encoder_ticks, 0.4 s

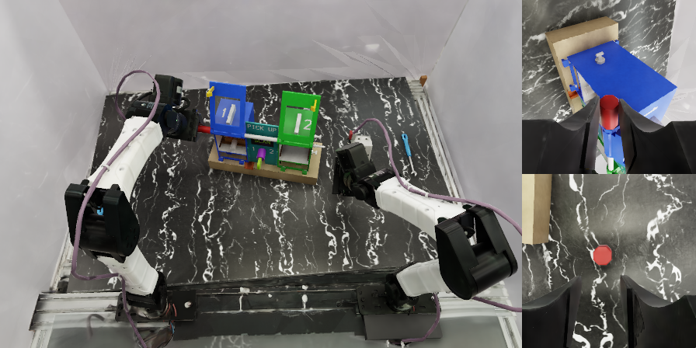R joints 24 79 41 -17 18 24, 303 -213 75, 64 -6 -77, -10 -100 0, 42. L joints -11 97 86 -46 -4 -89, 424 197 200, 55 -4 -83, 81 -19 55, 18. Camera -184 18 967, 51 1 -86, -2 -100 -3
2321,2947,2518,1860,2258,2321,42,1919,3148,3024,1525,2003,1039,18

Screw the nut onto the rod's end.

2312,2983,2505,1915,2252,2308,43,1919,3148,3024,1525,2003,1039,14
